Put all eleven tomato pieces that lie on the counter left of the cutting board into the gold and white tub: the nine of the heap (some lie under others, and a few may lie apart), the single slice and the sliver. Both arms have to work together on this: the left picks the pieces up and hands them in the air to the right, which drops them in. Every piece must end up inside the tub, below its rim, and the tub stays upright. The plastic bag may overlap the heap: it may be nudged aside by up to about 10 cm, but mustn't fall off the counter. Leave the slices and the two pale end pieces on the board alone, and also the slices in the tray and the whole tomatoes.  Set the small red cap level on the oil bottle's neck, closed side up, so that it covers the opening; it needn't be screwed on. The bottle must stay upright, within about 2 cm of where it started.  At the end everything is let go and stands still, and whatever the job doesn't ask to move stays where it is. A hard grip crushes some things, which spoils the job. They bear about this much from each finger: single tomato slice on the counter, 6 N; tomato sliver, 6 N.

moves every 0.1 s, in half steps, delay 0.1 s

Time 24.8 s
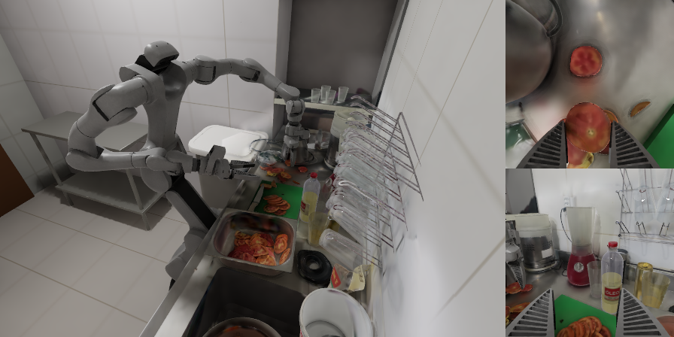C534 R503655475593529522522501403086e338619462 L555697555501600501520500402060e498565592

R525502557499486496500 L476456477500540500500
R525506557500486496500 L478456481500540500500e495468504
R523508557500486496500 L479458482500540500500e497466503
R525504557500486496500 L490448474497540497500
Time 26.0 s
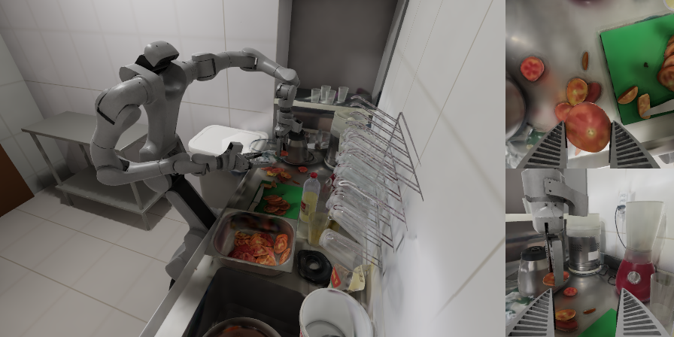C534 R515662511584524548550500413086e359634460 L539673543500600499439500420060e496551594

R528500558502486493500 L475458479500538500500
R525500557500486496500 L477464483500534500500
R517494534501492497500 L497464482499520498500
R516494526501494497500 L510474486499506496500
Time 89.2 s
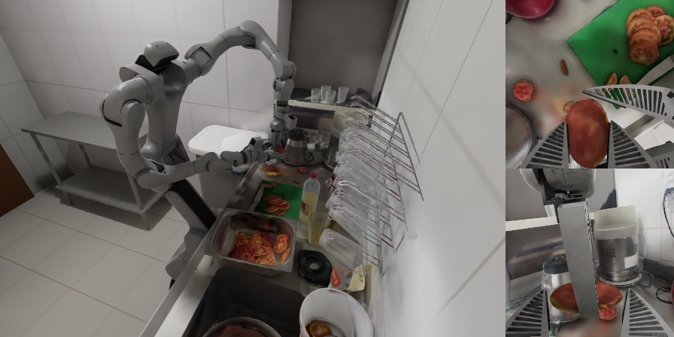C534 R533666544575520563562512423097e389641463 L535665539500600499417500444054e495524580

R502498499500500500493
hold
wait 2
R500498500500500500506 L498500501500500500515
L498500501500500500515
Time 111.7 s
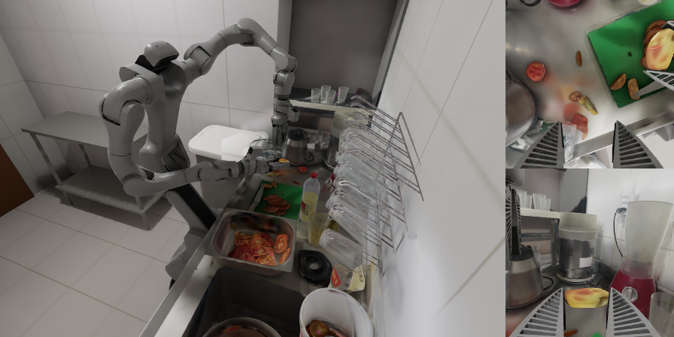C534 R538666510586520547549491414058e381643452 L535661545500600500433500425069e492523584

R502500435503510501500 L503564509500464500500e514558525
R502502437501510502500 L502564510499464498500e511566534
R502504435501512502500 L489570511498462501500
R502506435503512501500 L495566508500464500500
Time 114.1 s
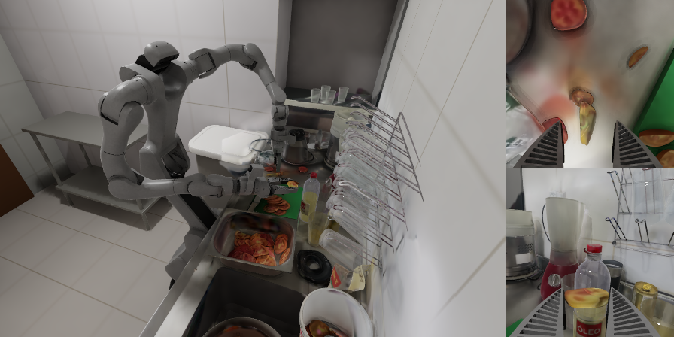C534 R543666463595520523524493403058e376642447 L535702550501600500506500400069e500550588

hold
hold
hold
hold
hold
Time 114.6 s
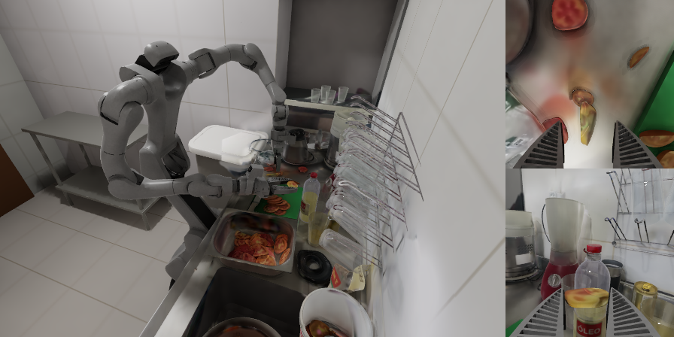C534 R543666463595519523524494403058e376642447 L535702550501600500507500400069e500550588

hold
R503500473500506500500 L496518500500500500465
R506500447500510500500 L493534498501500502465
R507502438501510502500 L492540501503500501484
R504502437501510502500 L493540505
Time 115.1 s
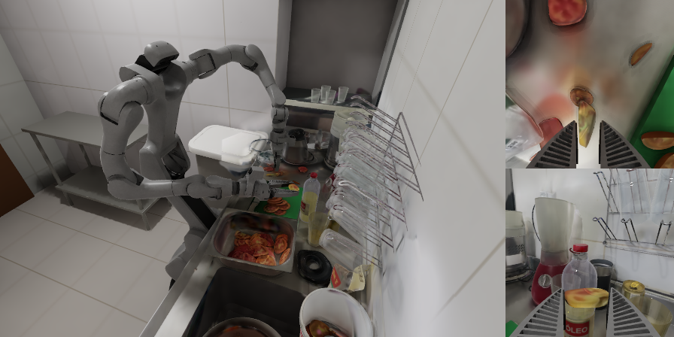C534 R544666456596519518520494402058e376642447 L534706550501600501507501400031e502552586

R504504437501510502500 L494536502
R505504438501510502500 L499532503
R504506443501510502500 L501524504
R505506451501508502500 L501518504
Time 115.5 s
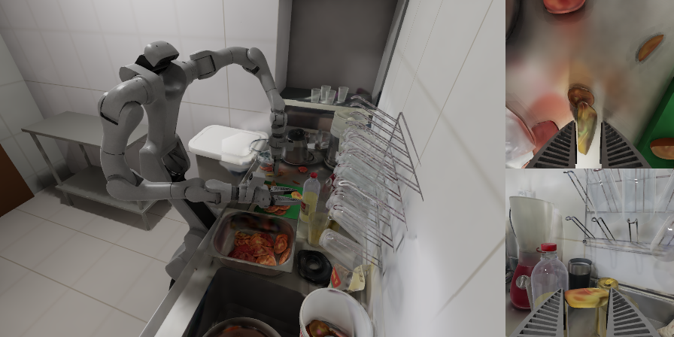C534 R545666443597520511512494401058e377643445 L533713550500600501508501400033e504555583

R505504462500506500500 L505514502
R505504479 L505510502
R504498483500504500500 L505506502e498510505
R505496479 L505504502e498508505
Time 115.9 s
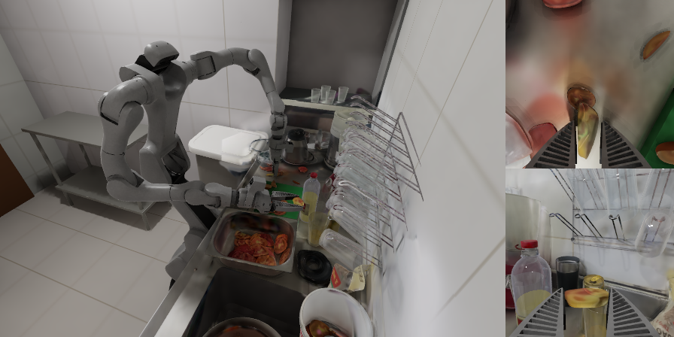C534 R545667436598520507508495400058e378643445 L533715549500600501508501400033e505557582

R503498480500504500500 L498508511
R503502484 L499506509
R501502487 L502504506
R502500489 L502504506
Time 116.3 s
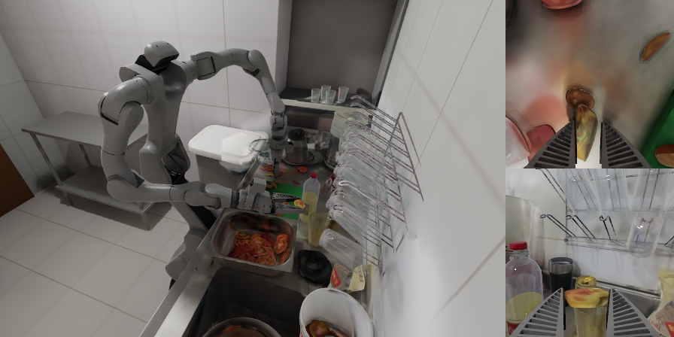C534 R546667432598520505506495400058e378643445 L533715550500600501508501400033e505558582

R503502490501502502500 L501504504
R503502490 L503504503
R503500490 L503504503
R502498495
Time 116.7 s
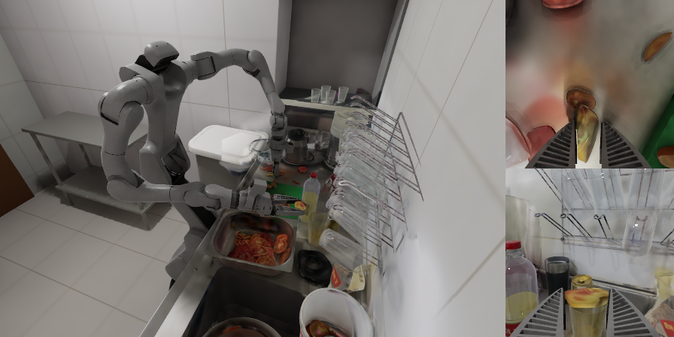C534 R546667430598520503504495400058e379643445 L533716550500600501508501400033e505558582

hold
hold
hold
hold
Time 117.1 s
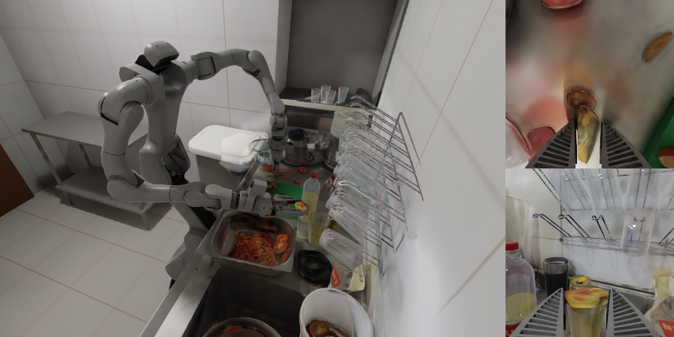C534 R546667429598520503504495400058e379643445 L534716550501600501508501400033e505558582

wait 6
L500502500
hold
hold
hold
hold
hold
R503500473500506500500 L500500500500500500493
R506500447500510500500 L500500500500500500493
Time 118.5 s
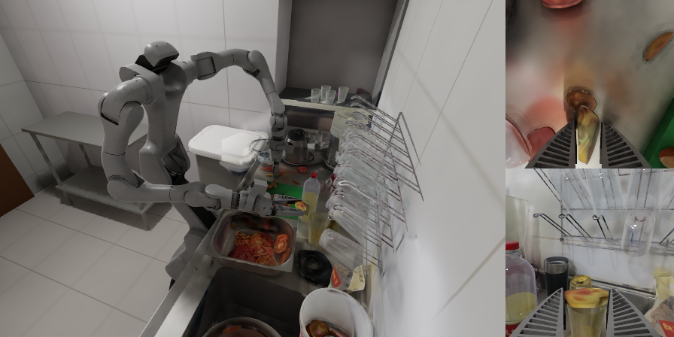C534 R546667428598520503504495400058e379643444 L534716550500600501507501400032e505558582

R507502433500512500500
R505504432500512500500
R505504432501512502500
R507502433503512501500
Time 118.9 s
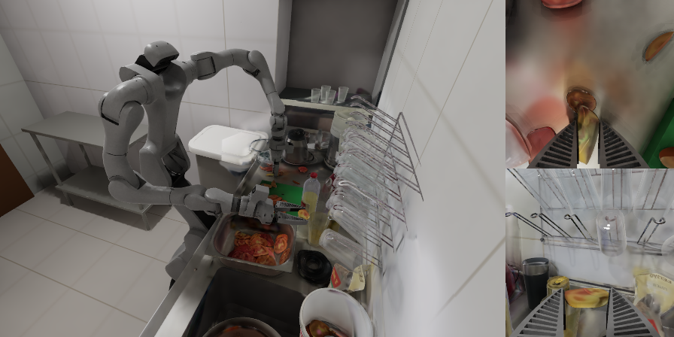C534 R548666416598520496496495400058e382644443 L534716550500600501507501400028e505558582

R507504433502512499500 L500476500
R507504431500512500500 L500452500
R507498431500512500500 L500436496500506500500
R507498431502512499500 L504430492500512500500
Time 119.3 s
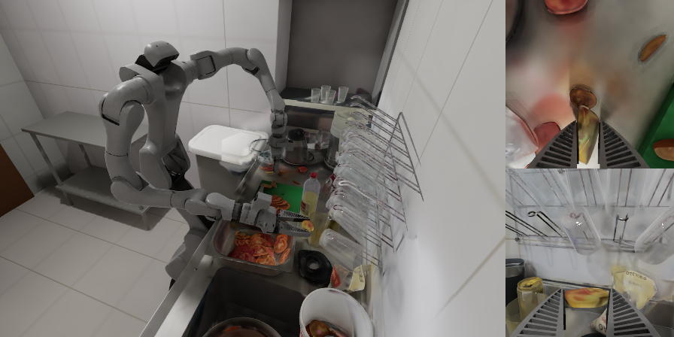C534 R549667402597521488488496401058e386644442 L533711550500600502506502400028e503555585

R505504434503512501500 L506430487499524498500
R507504433501512502500 L506432483497534499500
R507502431500512500500 L504436482498538501500
R507502431500512500500 L503440480498538501500
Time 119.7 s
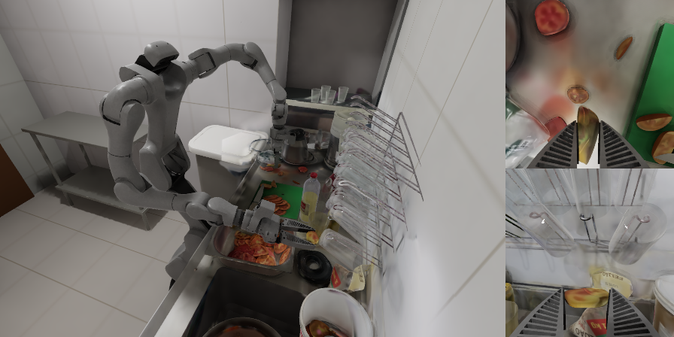C534 R550667389596521480481496402058e390644440 L534698548501600501487501401028e500548588

R507500431500512500500 L501442480498538501500
R507498431502512499500 L501442480500538500500
R507502431502512499500 L503442480500538500500
R507504433500512500500 L503442480498538501500
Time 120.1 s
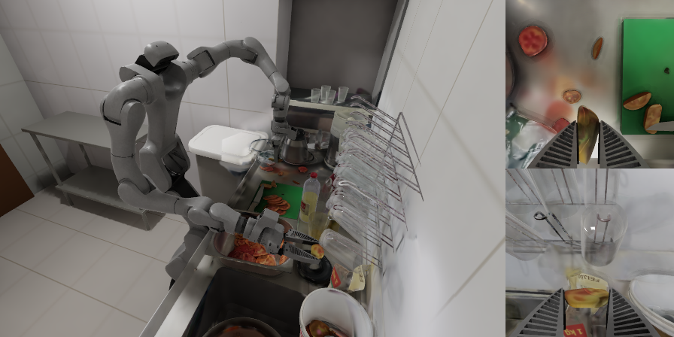C534 R552667375594521473473497404058e396644437 L534686545500600501461501408028e499541587

R507500433500512500500 L502442482498538501500
R507496431502512499500 L500442483498538501500
R507496431502512499500 L500442483500538500500
R507500431500512500500 L498442484500538500500
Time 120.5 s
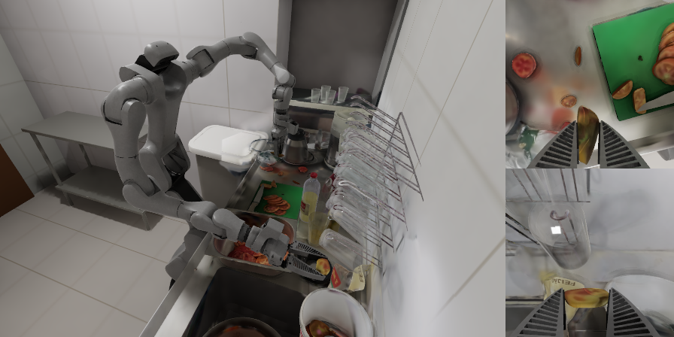C534 R553667361591522465465498406058e402644434 L535675542500600500437500422028e497536586

R507502431500512500500 L498448484498534501500
R506498430500512500500 L497454486498530501500
R506494430500512500500 L495476491500516500500
R507496431502512499500 L494492496e499478485
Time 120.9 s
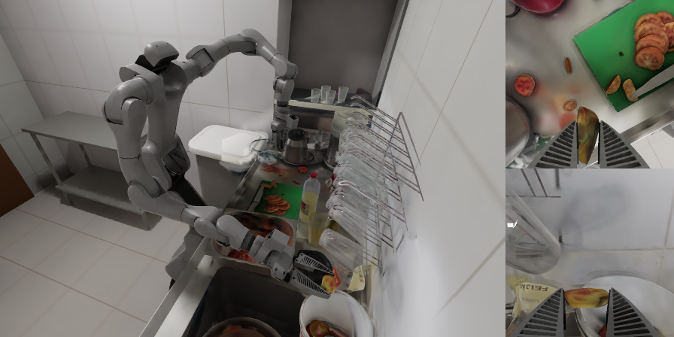C534 R554668348588523458458498409058e408642431 L535665540501600499422500438028e496531586

R507498431502512499500 L495498498e500476483
R506496430500512500500 L506492487
R507492438499510498500 L500496489
R506492447499510498500 L497500493
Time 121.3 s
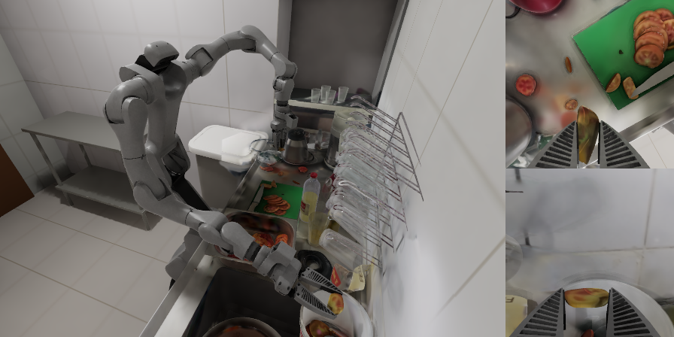C534 R556668335584524452451499413058e415640427 L535665540501600500421501439028e495528584

R503494467499506498540 L494500496e500484487
R501494487497502499540 L497500497e500484487
R499498496498500501527 L506494493
R499500498498500501509
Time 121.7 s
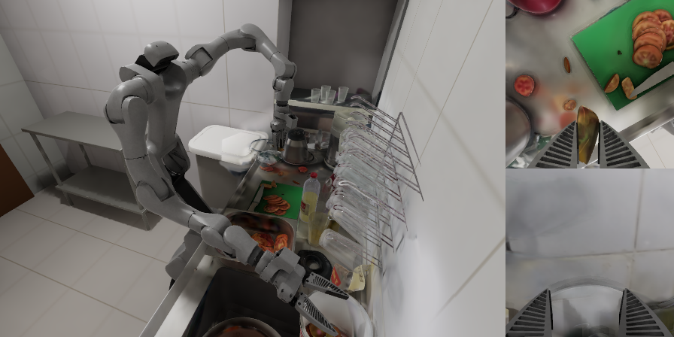C534 R556667329583523449448499415096e419639426 L535665539501600500421500439028e495527583

L497502503
hold
hold
hold
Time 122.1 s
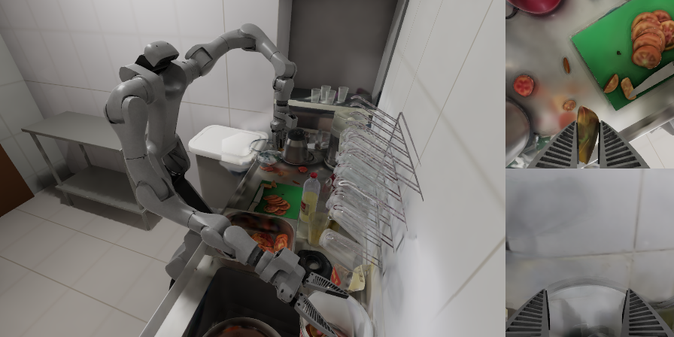C534 R556668329583523449448498415102e418639426 L534665539500600499421500439028e495527583

R474496516
R450494531
R440506535
R458512524
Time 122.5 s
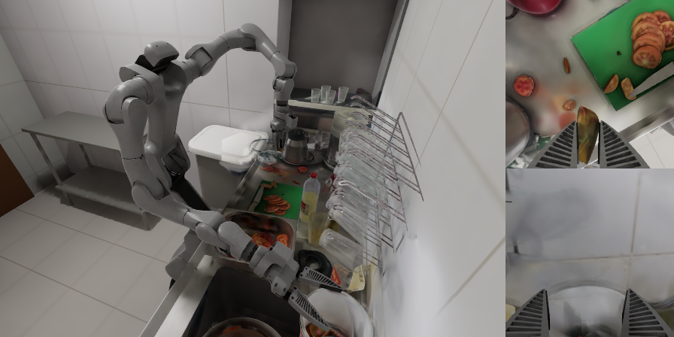C534 R551665333583522449448497414102e412641428 L534665539500600499421500439028e495526583

R465510520 Le501488487
R466506517 Le501486487
R468508516 L507496495
R473508512
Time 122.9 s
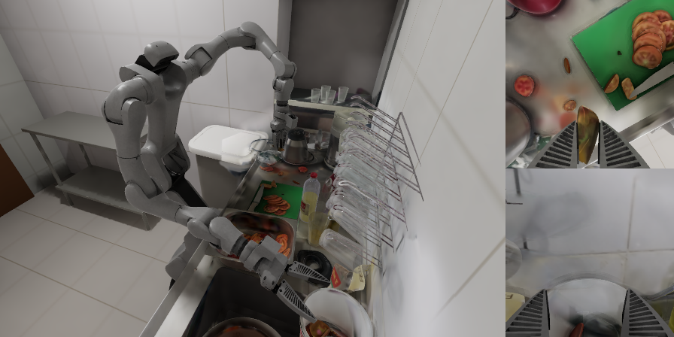C534 R545665337583522449448497414102e405643431 L535665539501600499421500439028e495525582

R476508511 L497502503
R480506510
R483506506
R485506506
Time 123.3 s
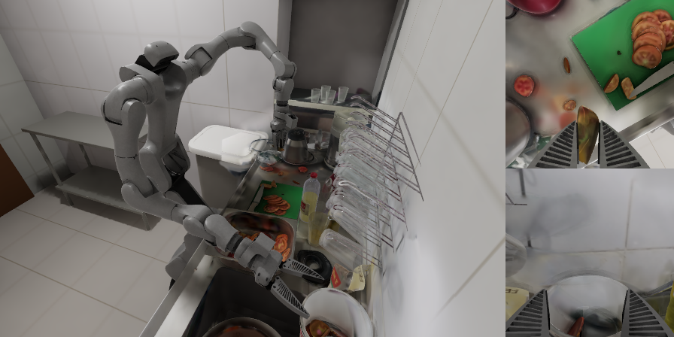C534 R541665339583522449449497414102e401644433 L535665540501600500421500439028e495525581

R485506506
R485506506
R487506505
R490508502
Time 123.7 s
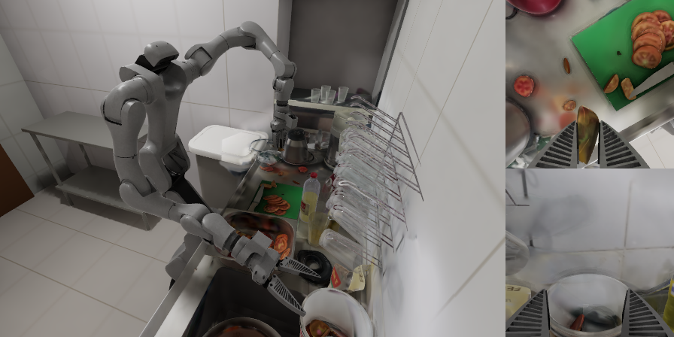C534 R539664340583522449449497414102e399644434 L535665539501600500421500439028e495525581

R494508500
R496506500
R496504500
R496504500
R496506500
R497504499
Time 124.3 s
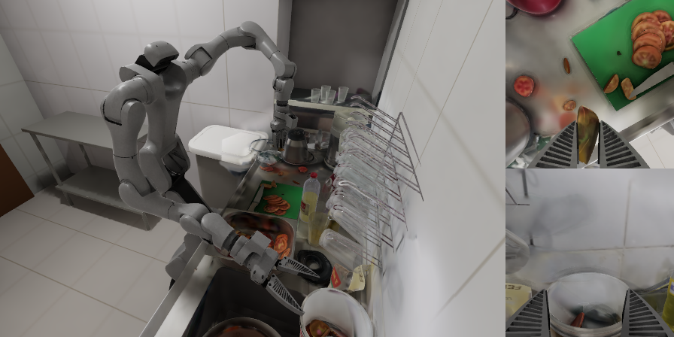C534 R539665341583523449448498414102e398644435 L535665539501600499421500439028e495525581

hold
hold
hold
R508500516500496500500e499500503
R529502566498486501500e492502507
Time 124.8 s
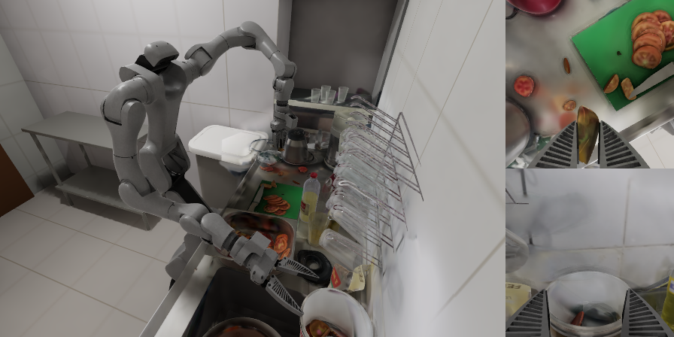C534 R538665341583523449448498414102e398644435 L535665539501600499421500439028e495525581

R556506639494472502500e480502514
R568510705491458503500e470502517
R565510762491446503500e461502521
R547514809493440503500e453500522
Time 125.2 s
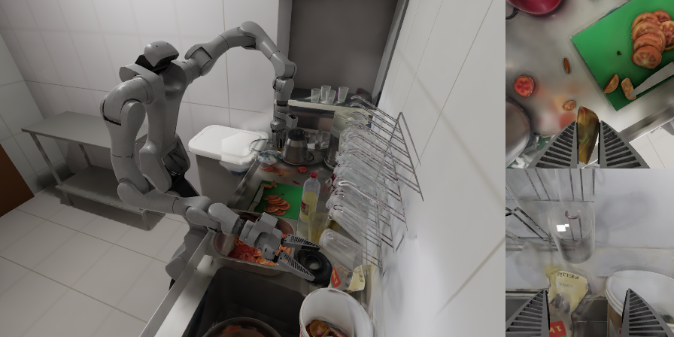C534 R549668375592524470470494405102e393644438 L535665539501600499421500439028e495525581

R515514844494436502500e445498525
R496506706496462501500e464498513
R474502710498460501500e463496514
R442500814500442500500e448492520
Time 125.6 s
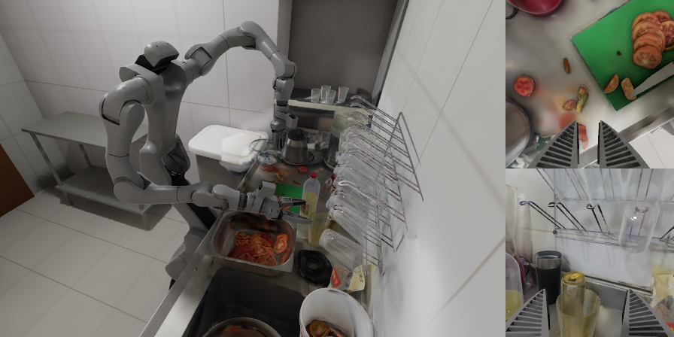C534 R552670432597525505507492401102e385644442 L535665539501600499421500439027e495525581

R452500714502460499500e463494514
R432492692503464497500e463492509
R394480766505450496500e450488514
R366470778508446499500e446486516
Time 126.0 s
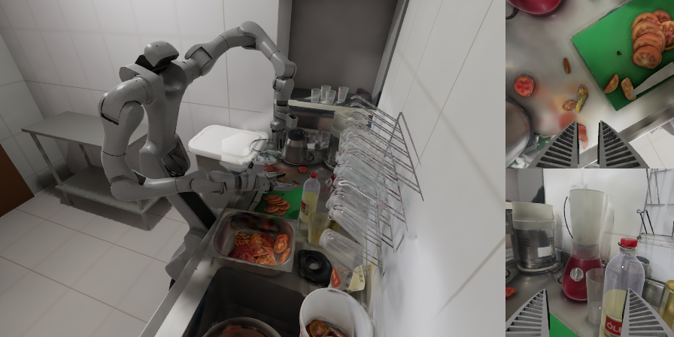C534 R537669485590524537540494408102e376642445 L535665539501600499421500439027e495525581

R376464717507458497500e455486510
R398470655506468498500e464488507
R437480588504480499500e480492503
R474490533501492497500e491496499
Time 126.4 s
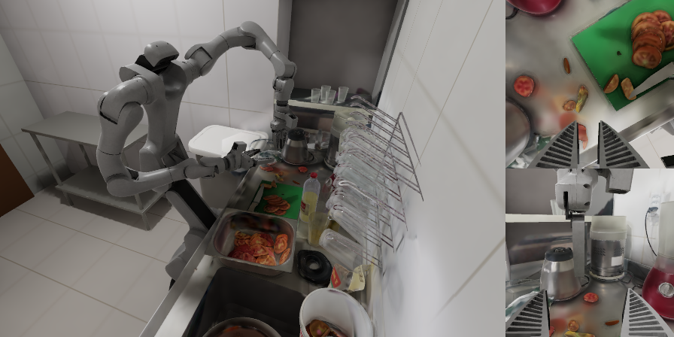C534 R514663525576520562563499423102e368640448 L535665539501600499421500439027e495525581

R493498509
R498498505
R497500503
R497500503
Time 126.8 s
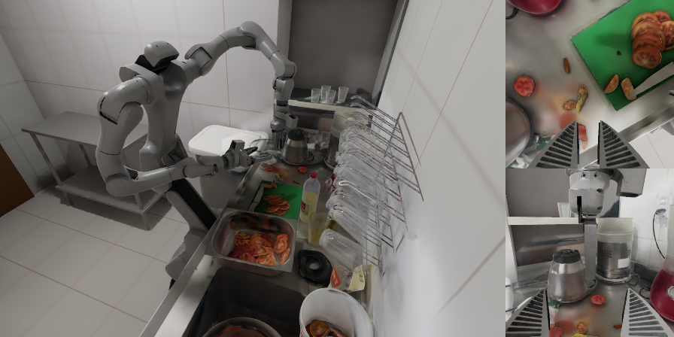C534 R513662527575520563565499424102e367640448 L535665539501600499421500439027e495525581

R497500503
R497500503
hold
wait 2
L507492519500502500540
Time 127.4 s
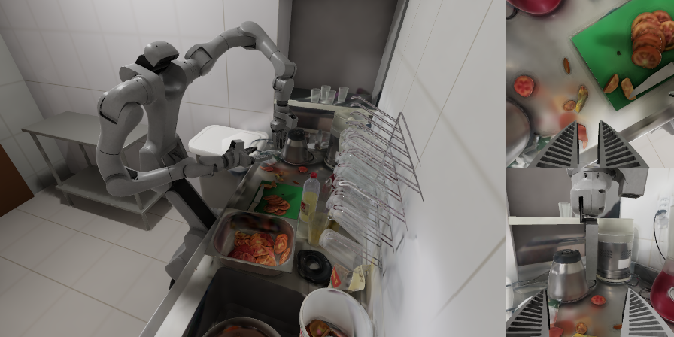C534 R512662527575519564565498424102e367640448 L535665539501600499421500439027e495525582

L516484537500502500540
L514512531500504500524
L506542511500506500506
L500560500500508500500
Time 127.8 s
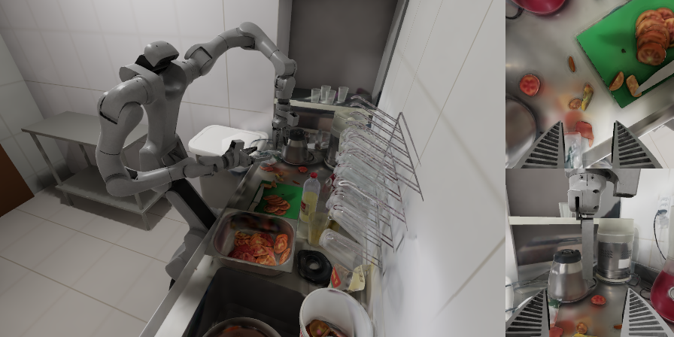C534 R512662527575519564565498424102e367640448 L537666543500600499420500441068e495526584

L502562499502508499500
L501562497503508501500
L502562499502508499500
L500562500500508500500e522540492
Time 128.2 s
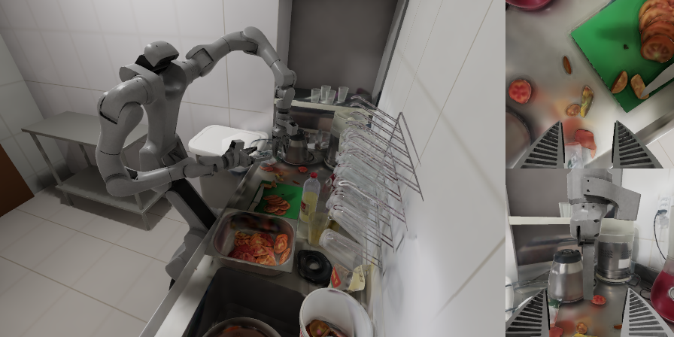C534 R512662527575519564565498424102e367640448 L537677543500600499417500444068e499531581

L503562501500508500500e521542492
L499566503501506502500
L496562501503506501500
L498538501
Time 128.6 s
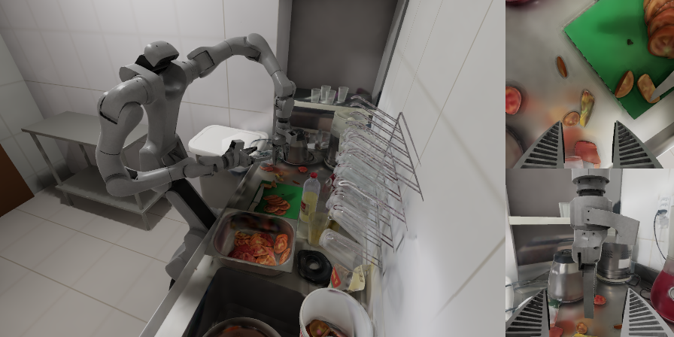C534 R512662527575519564565498424102e367640448 L537689542500600498414499448068e503538578

L501532504
L508532504501504497500
L506532504501506497500
L504526500
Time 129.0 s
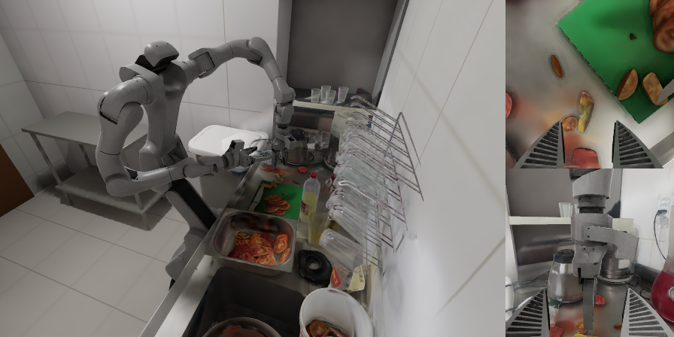C534 R512662527575519564565498424102e367640448 L537696542500600499413499450068e506542575

L502516499
L503514501e503516503
L505514502500504500500e501516504
L498516511
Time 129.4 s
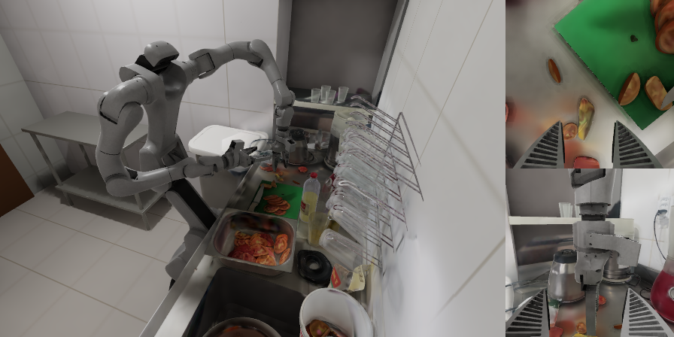C534 R512662527575519564565498424102e367640448 L538699540501600498413500451068e507544575

L496514508
L501512504
L505512502
L505510502
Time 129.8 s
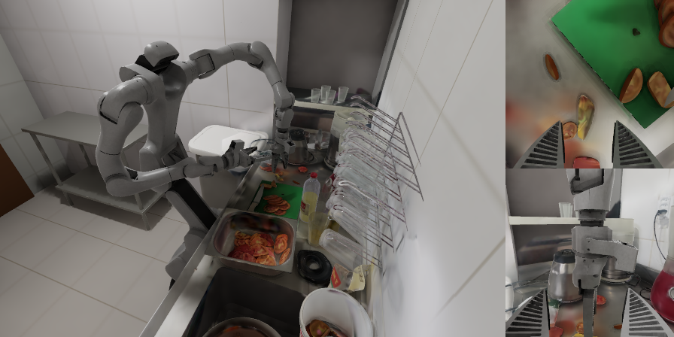C534 R512662527575519564565498424102e367640448 L537702542499600499412499452068e507546574

L503506501
hold
L504500500
L504500500
L504500500
hold
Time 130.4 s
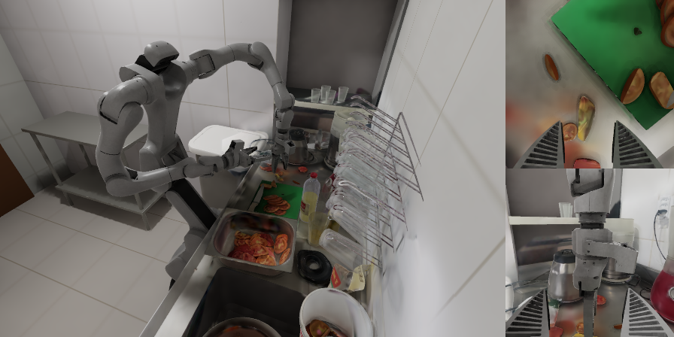C534 R512662527575519564565498424102e367640448 L538702542500600499412499452068e508547574

hold
hold
L503518501501504497466
L504534500502508495466
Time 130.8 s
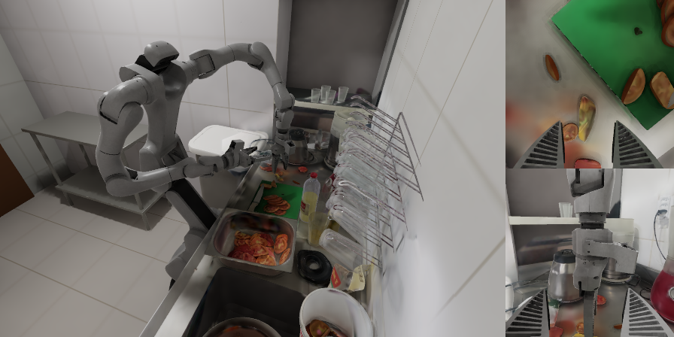C534 R512662527575519564565498424102e367640448 L538703542500600499412500453059e508548573

L502540499503508497485
L502536499
L501522502
L499518503502502499500
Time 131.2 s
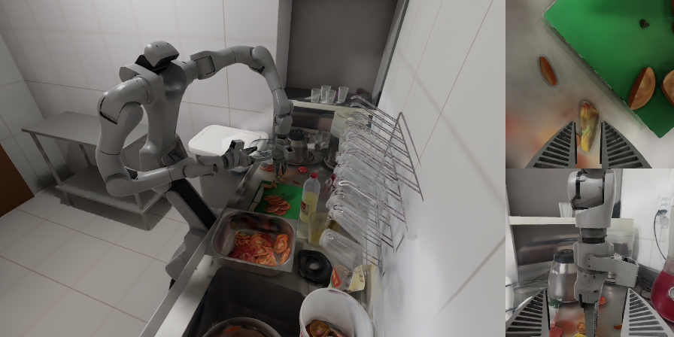C534 R512662527575519564565498424102e367640448 L539710541502600500410502456034e510551570

L500518500
L502518499
L503516501e500514504
L501514502e500514506
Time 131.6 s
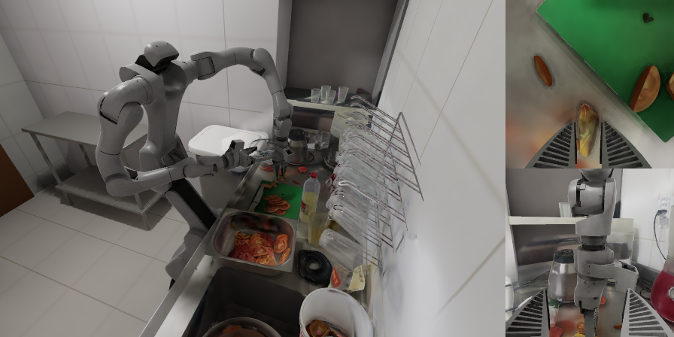C534 R512662527575519564565498424102e367640448 L539713541503600500410503457034e511554569

L492516512
L495510510
L500508506
L501510504
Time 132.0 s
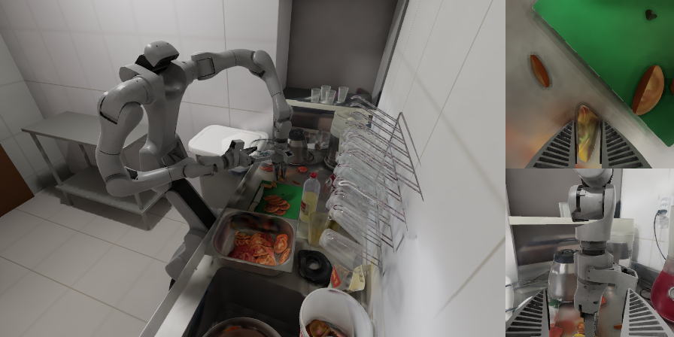C534 R512662527575519564565498424102e367640448 L538715541502600501410502457034e511556569

L501508502
hold
hold
hold
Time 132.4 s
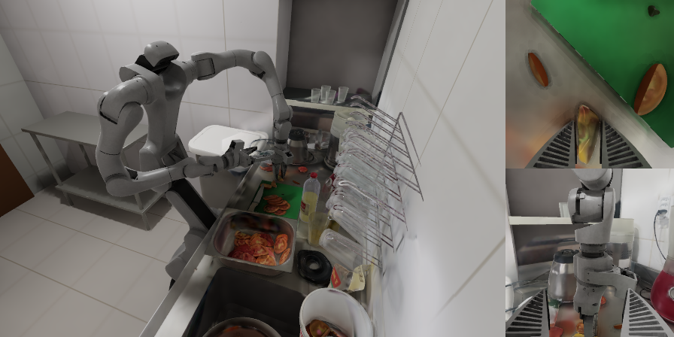C534 R512662527575519564565498424102e367640448 L538716542502600501410502457034e511557569

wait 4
L503500501499500498493
L503500501499500498493
L504500500499500498495
hold
hold
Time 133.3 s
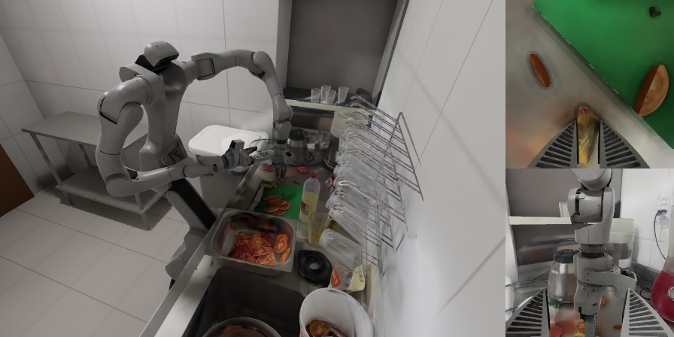C534 R512662527575519564565498424102e367640448 L539716542503600500410503457028e511556570

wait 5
L500474500
L500450500
L500434500
L498430501501496502500
L495426498499492503500
